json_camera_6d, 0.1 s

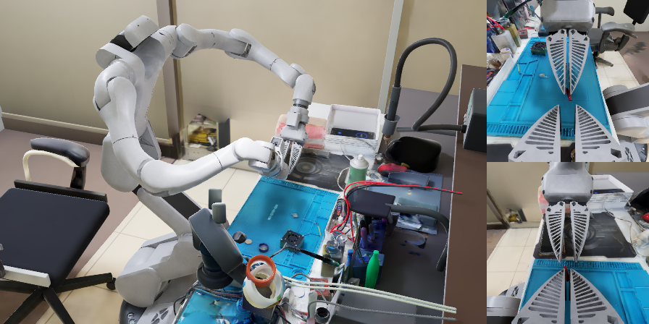R 138 48 1976, 24 21 95, 94 20 -28, 6. L 156 27 2020, -25 96 -15, -94 -20 28, 26. Camera 1244, 0 -83 -56
{"right": {"position": [0.138, 0.048, 1.976], "rotation": [0.246, -0.958, 0.146, 0.938, 0.198, -0.283], "gripper": 0.006}, "left": {"position": [0.156, 0.027, 2.020], "rotation": [-0.241, -0.211, -0.947, -0.939, -0.197, 0.283], "gripper": 0.026}}

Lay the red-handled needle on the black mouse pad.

{"right": {"position": [0.138, 0.048, 1.976], "rotation": [0.244, -0.959, 0.146, 0.939, 0.195, -0.283], "gripper": 0.002}, "left": {"position": [0.153, 0.033, 2.013], "rotation": [-0.240, -0.207, -0.949, -0.939, -0.200, 0.281], "gripper": 0.026}}
